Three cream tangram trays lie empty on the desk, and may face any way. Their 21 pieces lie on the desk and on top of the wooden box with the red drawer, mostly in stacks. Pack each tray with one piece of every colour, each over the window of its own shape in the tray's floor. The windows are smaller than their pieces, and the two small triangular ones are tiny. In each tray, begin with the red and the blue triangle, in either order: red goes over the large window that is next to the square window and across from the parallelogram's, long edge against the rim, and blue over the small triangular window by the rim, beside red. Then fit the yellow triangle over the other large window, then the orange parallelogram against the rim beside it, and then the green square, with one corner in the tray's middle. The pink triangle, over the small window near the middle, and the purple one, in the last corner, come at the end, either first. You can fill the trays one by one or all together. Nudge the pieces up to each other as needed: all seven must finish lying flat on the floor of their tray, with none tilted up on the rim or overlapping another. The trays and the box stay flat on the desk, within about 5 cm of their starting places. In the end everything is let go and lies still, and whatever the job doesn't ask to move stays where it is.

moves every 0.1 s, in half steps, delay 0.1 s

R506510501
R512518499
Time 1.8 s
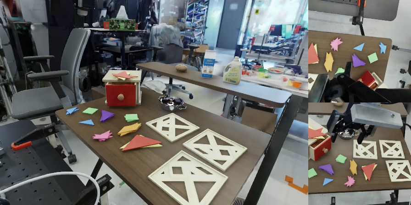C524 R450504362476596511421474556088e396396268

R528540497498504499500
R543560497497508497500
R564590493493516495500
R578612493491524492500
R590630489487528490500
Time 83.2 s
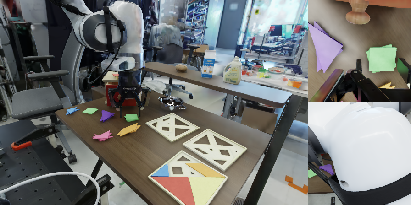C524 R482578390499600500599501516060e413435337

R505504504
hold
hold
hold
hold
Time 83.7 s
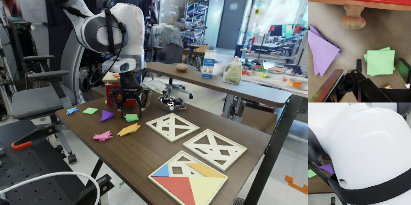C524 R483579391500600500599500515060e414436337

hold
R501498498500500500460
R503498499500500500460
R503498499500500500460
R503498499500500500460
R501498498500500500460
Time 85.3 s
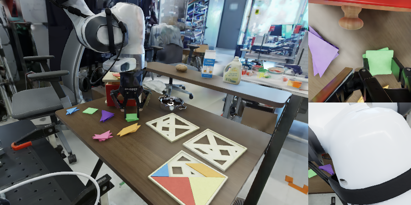C524 R484578391500600500599500515041e415436337

R538448418500448500490
R548456381499428502490
R558470348498416504490
R560478339498410504490
R556484337498408504490
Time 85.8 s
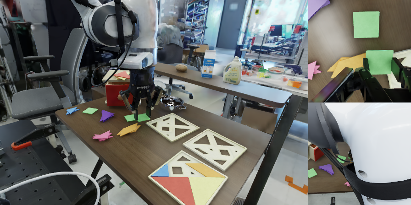C524 R495573377501600500588499547041e421430330

R554486342501406503490
R550486347501406503490
R551488350501404503490
R545488363501404503490
R539490375499404502490
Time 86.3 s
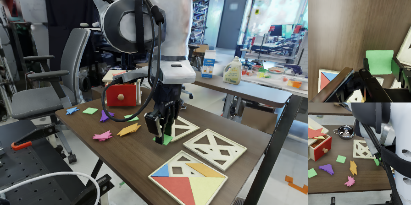C524 R511572348500600500549500587041e434425318

R526496400499414502490
R518504420499424502490
R502510451499444502490
R491514470500458500490
R485516485500472500490
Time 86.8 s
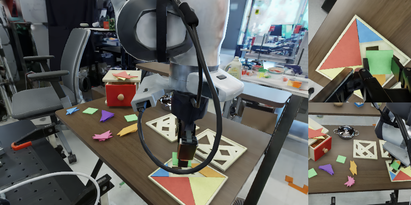C524 R519573331500600500507500600041e443424308

R482520492500482500490
R484520493497488501490
R487520490497492501490
R488518488497492501490
R490516489497492501490
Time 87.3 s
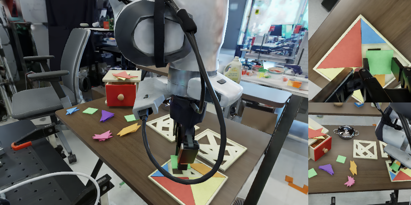C524 R519575331499600501500499600041e444424307

R491512490497494501490
R491510490498494499490
R491510490498494499490
R491510490497494501490
R491510490
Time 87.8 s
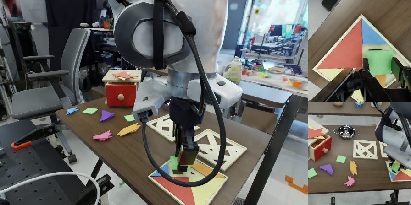C524 R518575330500600501499499600041e444425307

R494506493
R496502494
hold
hold
hold
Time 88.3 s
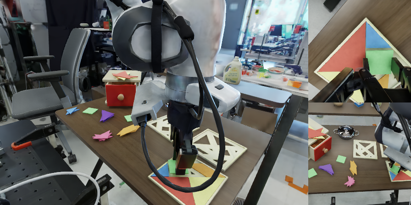C524 R517577329499600500497500600041e445425308

hold
R500502500
R500506500
R500510500
R500512500
R500510500
R501510503
R500506504
R500506504
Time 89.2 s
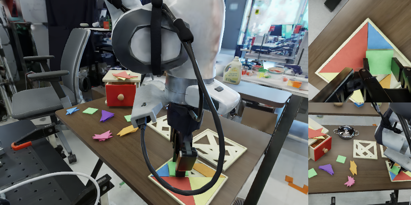C524 R517578329499600499497501600041e445426308

R500504504
R501504503
R501504503
R503502503
R503502503
R503500503
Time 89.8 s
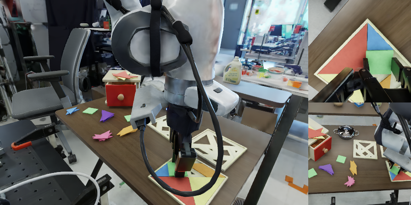C524 R517578329499600500497500600041e445426308

R503500503
R504500502
R504500502
R504500502
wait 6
R499500502500500500514
R497500501500500500507
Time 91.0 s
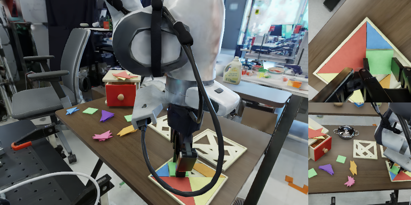C524 R518578329499600500497500600041e445426308

R498500499500500500507
R498500499
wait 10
R498488499
R498476499
R484462517500510500513
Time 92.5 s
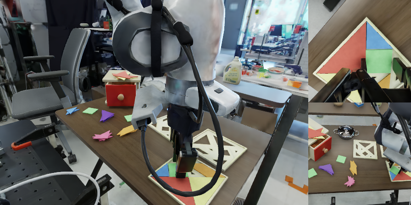C524 R518578329499600500497500600047e445426308

R468448534500520500513
R436448566500540500510
R405454592499556502500
R380466609498564504500
R369474615498568504500
